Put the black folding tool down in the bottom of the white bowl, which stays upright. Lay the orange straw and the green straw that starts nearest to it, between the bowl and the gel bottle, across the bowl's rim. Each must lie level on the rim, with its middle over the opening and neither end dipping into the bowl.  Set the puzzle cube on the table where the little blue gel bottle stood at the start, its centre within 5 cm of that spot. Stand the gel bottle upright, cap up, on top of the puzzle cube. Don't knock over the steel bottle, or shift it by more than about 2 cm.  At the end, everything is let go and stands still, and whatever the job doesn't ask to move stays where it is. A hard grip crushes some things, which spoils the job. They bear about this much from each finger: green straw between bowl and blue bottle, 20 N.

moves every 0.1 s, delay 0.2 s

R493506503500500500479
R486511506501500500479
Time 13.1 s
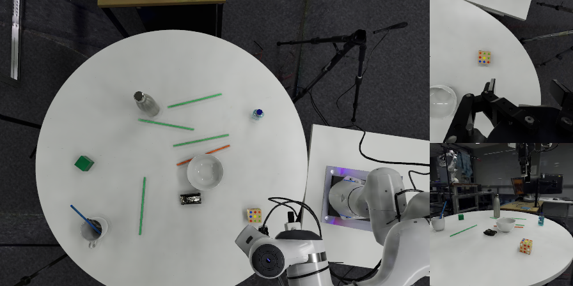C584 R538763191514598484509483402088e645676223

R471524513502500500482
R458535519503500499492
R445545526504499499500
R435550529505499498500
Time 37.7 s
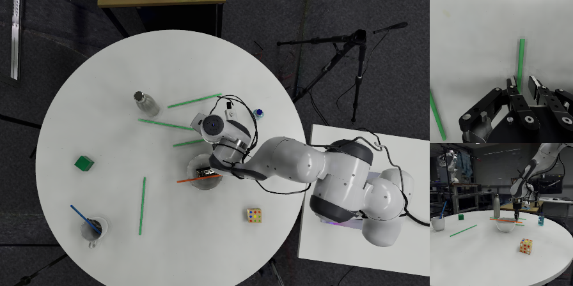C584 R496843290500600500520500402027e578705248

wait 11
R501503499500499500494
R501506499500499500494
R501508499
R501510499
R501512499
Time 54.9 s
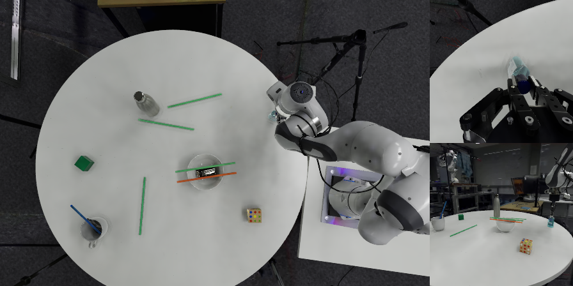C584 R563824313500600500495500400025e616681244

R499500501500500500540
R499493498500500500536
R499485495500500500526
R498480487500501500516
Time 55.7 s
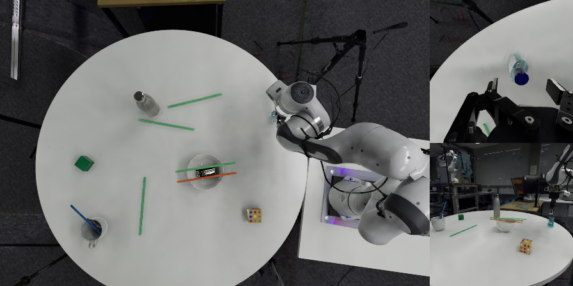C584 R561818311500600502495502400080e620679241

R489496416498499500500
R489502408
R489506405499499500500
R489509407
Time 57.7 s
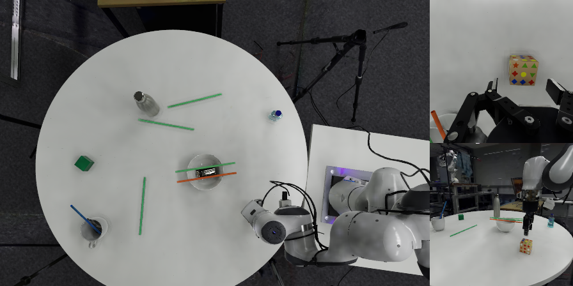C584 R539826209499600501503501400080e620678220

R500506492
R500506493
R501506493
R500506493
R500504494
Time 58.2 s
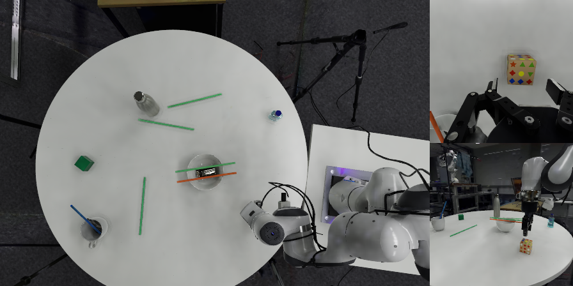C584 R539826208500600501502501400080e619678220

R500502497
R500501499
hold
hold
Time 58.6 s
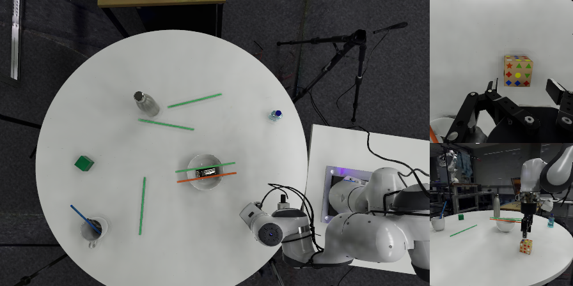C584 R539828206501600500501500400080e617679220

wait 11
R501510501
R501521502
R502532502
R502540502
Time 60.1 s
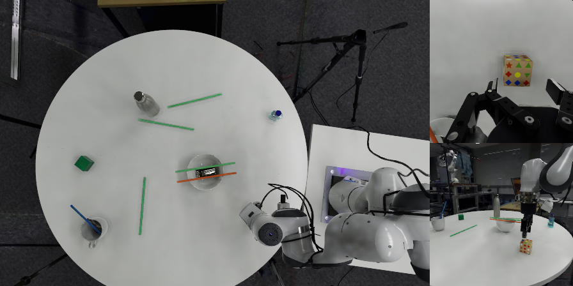C584 R539828206500600500501500400080e616679220

R501539502
R500535501
R499524500
R497515499
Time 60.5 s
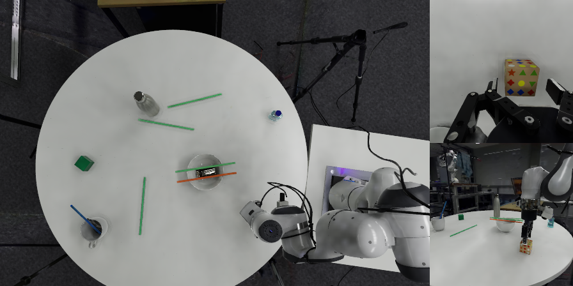C584 R540837207500600499502499400080e608681221

R496508498
R496504498
R497504498
R497504499
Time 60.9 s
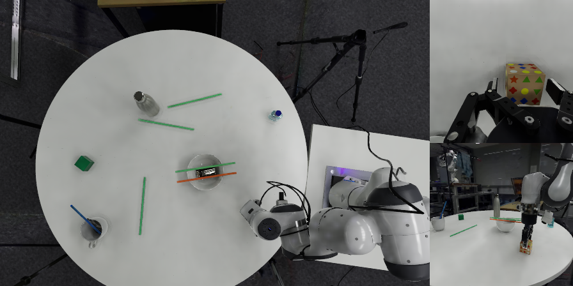C584 R540840207500600499502499400080e604683221

R498504499
R498504499
R499503500
hold
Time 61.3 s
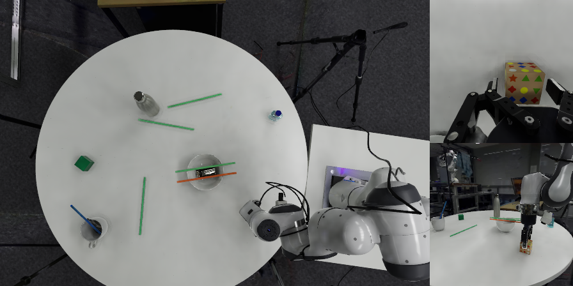C584 R540841206500600500501500400080e603683221

hold
hold
hold
hold
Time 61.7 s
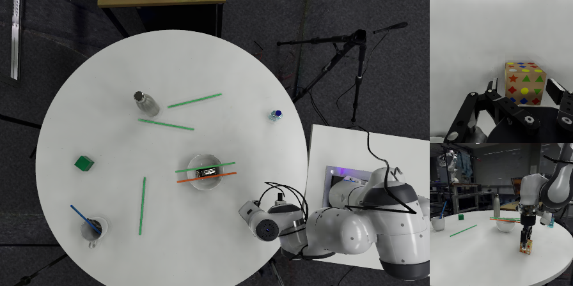C584 R539842206501600500501500400080e602684221

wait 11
R501498500500501501460
R501498500500501501460
R501498500500500500460
R502499500500500500460
R502499500500500500460
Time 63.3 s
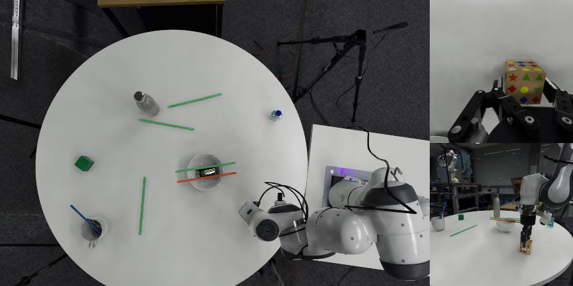C584 R539842206500600500501500400061e602684221

R502499500500500500460
R501494504500500500460
R500489508500500500460
R500485521
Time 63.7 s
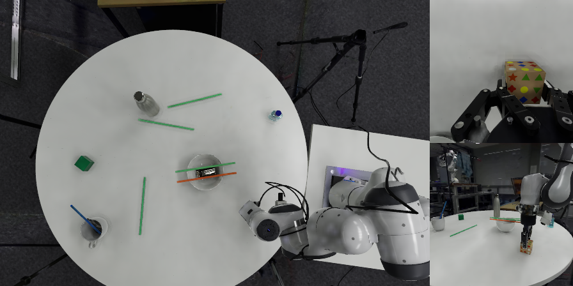C584 R539841206500600500501500400054e603683221

R501484533
R504485554500500499490
R505487570500500498490
R506491582
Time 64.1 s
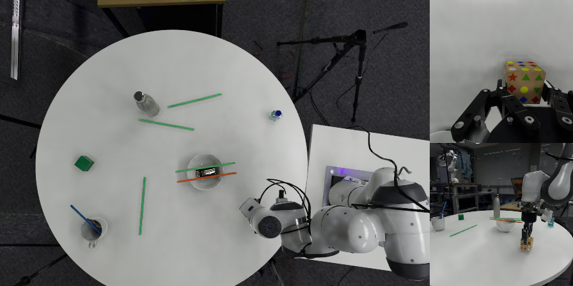C584 R539838211499600500500500400054e606682222

R506494588499500498490
R506497588
R506499587499500498490
R504500586
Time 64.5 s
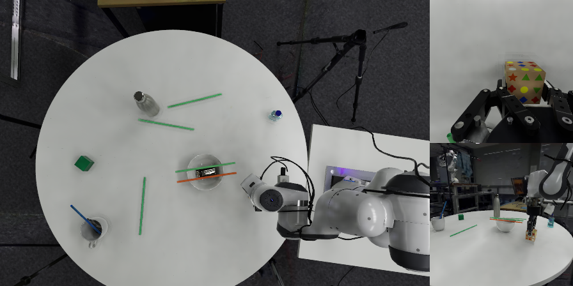C584 R540835235498600501498501400054e610680227

R501500586
R499502587498499498490
R498505588498499498490
R497508587497500498490
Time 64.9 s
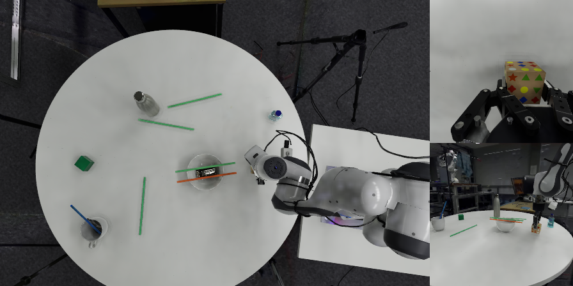C584 R543834261498600502496502400054e611681234

R497510586497500497490
R496512580497499497490
R496514575497499498490
R495516565497499498490
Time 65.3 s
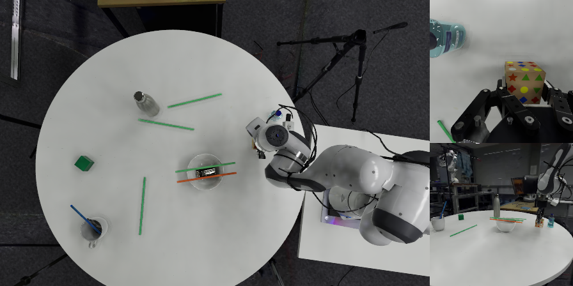C584 R544833286499600503494502400054e608683241

R496518558497499498490
R495519548497498498490
R495521540497498499490
R495522530497498499490
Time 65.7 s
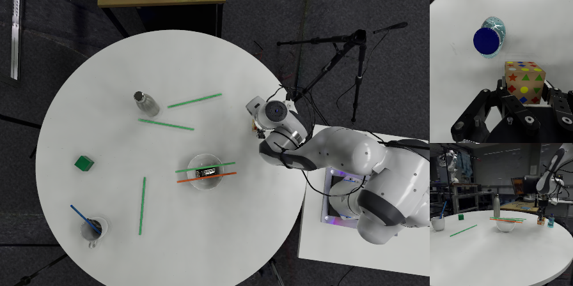C584 R544835304499600503493503400054e604687248

R496523522497498499490
R496519514497498499490
R496514510497498499490
R496510507497498500490
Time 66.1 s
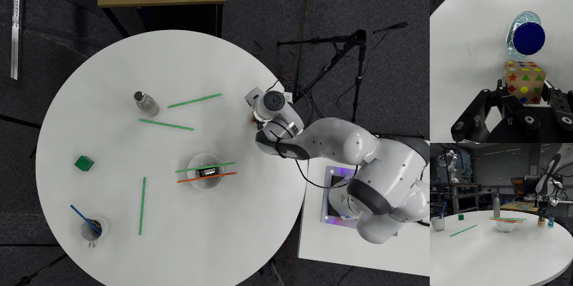C584 R544839312500600502493502400054e600690253

R496508506497498500490
R497507506497498500490
R498507506497498500490
R498507505
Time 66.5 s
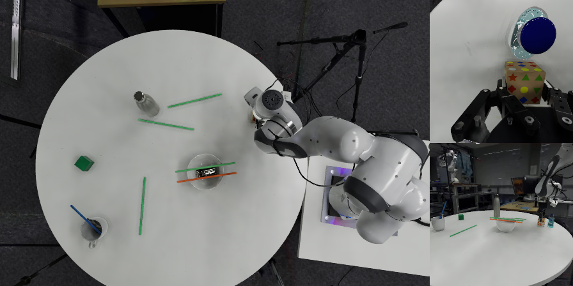C584 R544840313500600502493502400054e599691255

R498505503
R498503501
hold
hold
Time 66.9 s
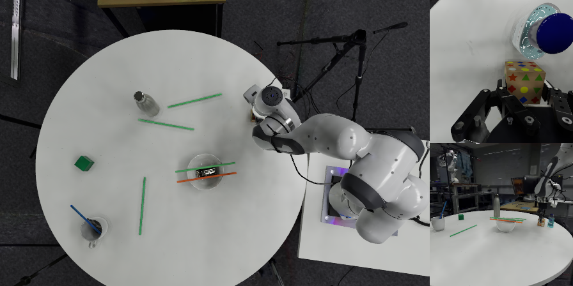C584 R543842314500600500494500400054e598693256

R501499498
R501499499
R502499499
R502499499
R502499499
R502499499
R502499499
R502499499
R502499499
R502499499
R502499499
R502499499
R501499499
R501499499
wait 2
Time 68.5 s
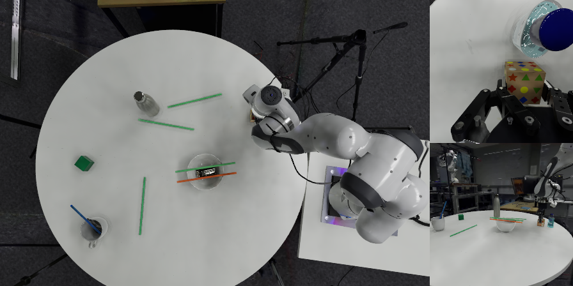C584 R543842314500600499495499400054e598693257

hold
hold
hold
R499499501501500500514
R499499501501500500514
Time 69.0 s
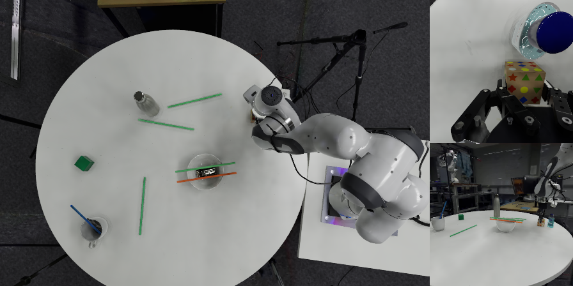C584 R544842314501600499495499400054e598693256

R499499501501500500514
R499500500501500500507
R501493500
R503485500
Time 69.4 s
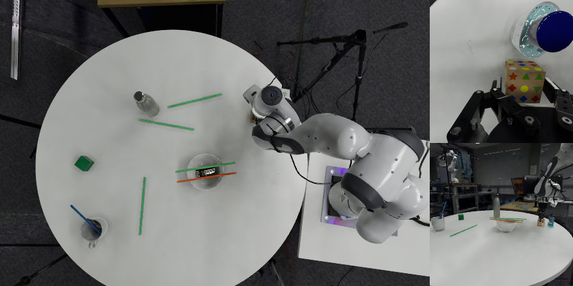C584 R543841314500600500495500400068e598692256

R510477499
R517471498
R531467496
R542465495
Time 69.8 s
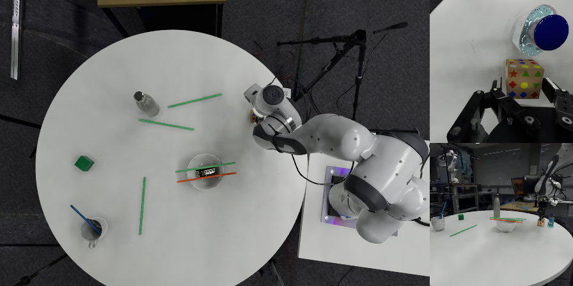C584 R544838314499600500494500400068e601691255

R548469494
R549473494
R541481495
R533486495
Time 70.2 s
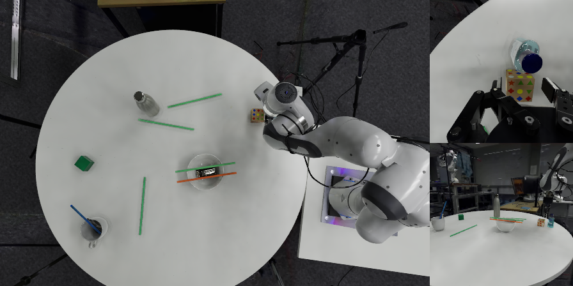C584 R553829314500600500493500400068e609685250

R521492497
R512496498
R507498500
R505500501
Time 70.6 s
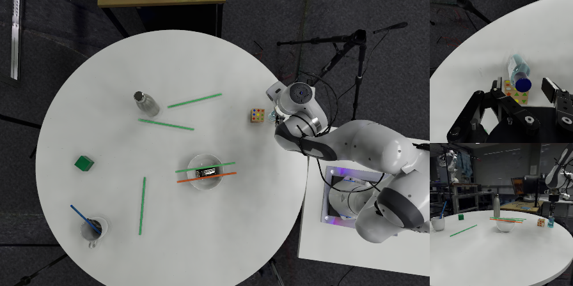C584 R562825313499600500492500400068e616681246

R504500502
R503500502
R502499502
R501499502
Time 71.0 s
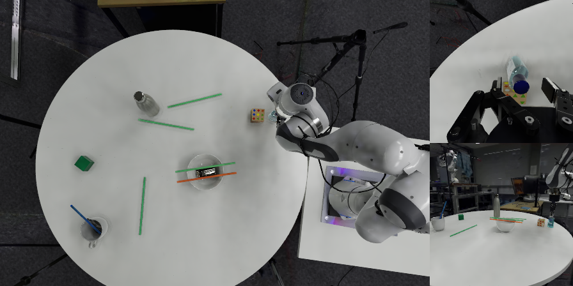C584 R563825312500600500494500400068e617681245

R500499502
R499499501
R498499501
R498500501
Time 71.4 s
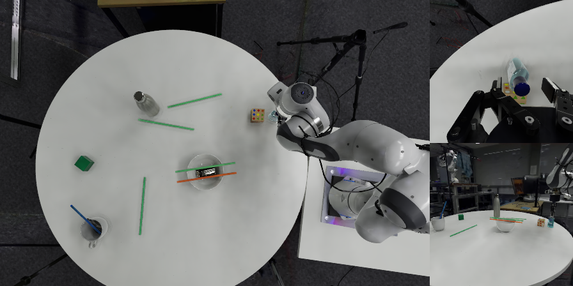C584 R563825313500600500495500400068e617681245

R498500501
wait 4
R499501500500500500460
R499501500500500500460
R499501500500500500460
R499501500500500500460
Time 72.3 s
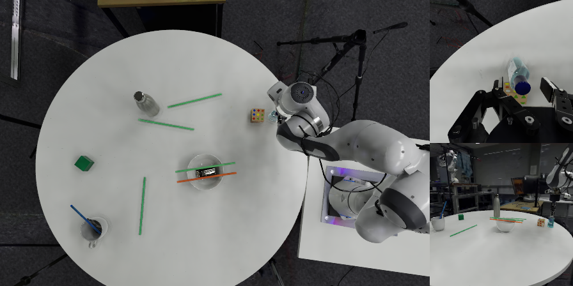C584 R563824313500600500495500400059e617681245

R499501500500500500460
R499501500500500500467
R499500500500500500476
R500500500500500500476
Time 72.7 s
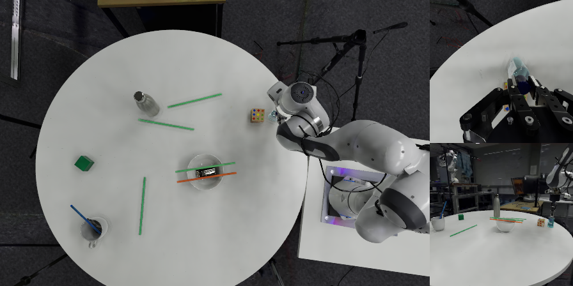C584 R563824313500600500495500400024e617681245

R499488500500500500476
R499476500
R495459500
R492444500
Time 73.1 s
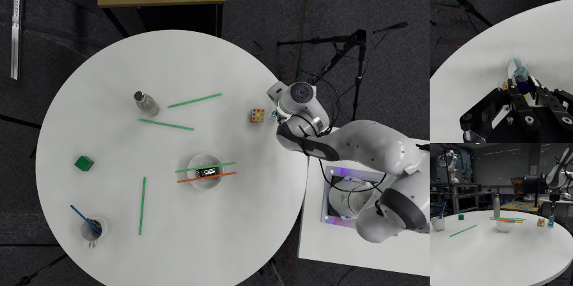C584 R563824313501600500495500400024e617681245

R484444500
R477449499
R467468498
R459484498
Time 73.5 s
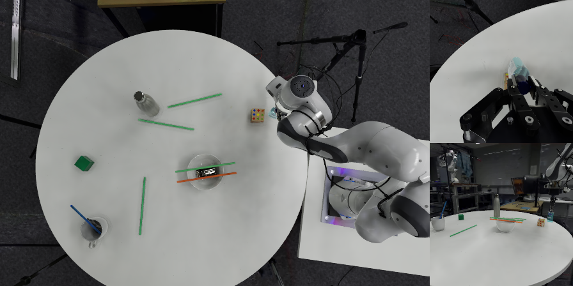C584 R560811314501600500497500400024e622679241

R461500500
R464511501500503499490
R475518503499503499490
R482521504499504500490
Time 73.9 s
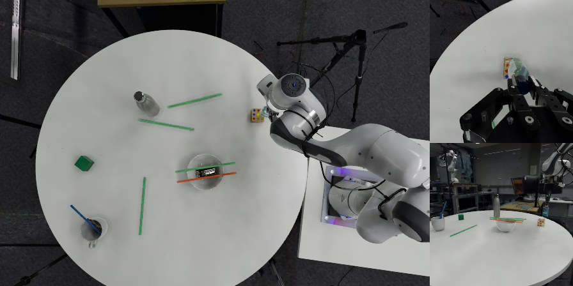C584 R549805313500600501498501400024e620679240

R488515504500504500490
R490509503500504501490
R491503502501504502490
R491500501501503503490
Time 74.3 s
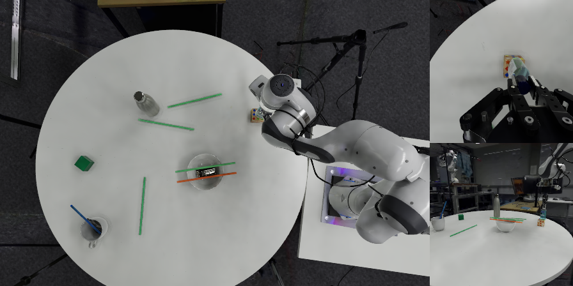C584 R547810314502600499498499400024e615681243

R492500500501503503490
R493500500501503503490
R494500500501503502490
R496501500
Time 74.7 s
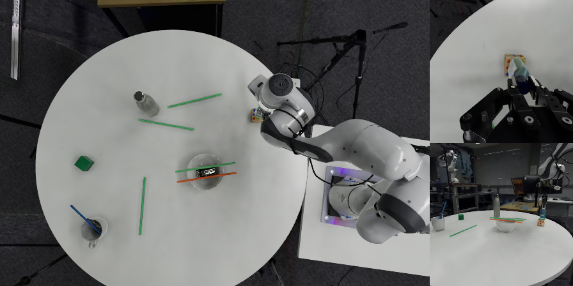C584 R546811314502600499497500400024e615681244

R499501500
hold
hold
hold
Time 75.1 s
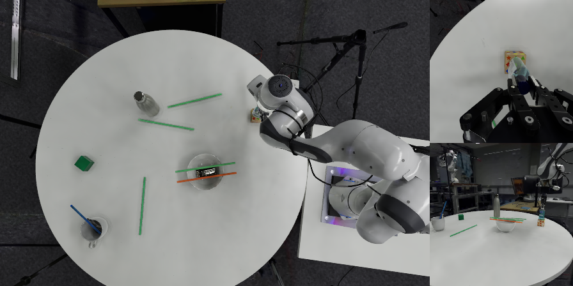C584 R544811314500600500495500400024e614681244

hold
hold
hold
hold
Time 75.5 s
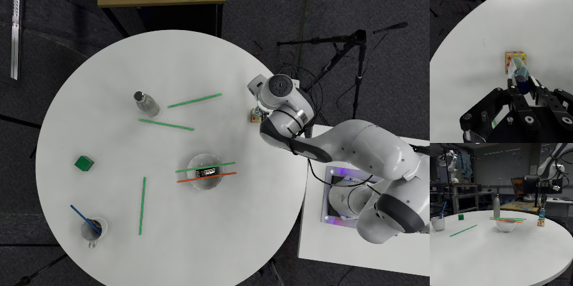C584 R544811315500600500494500400024e614681244

R501500499500500500540
R501499499500500500540
R501499499500500500540
R501499499500500500540
R501486499500500500540
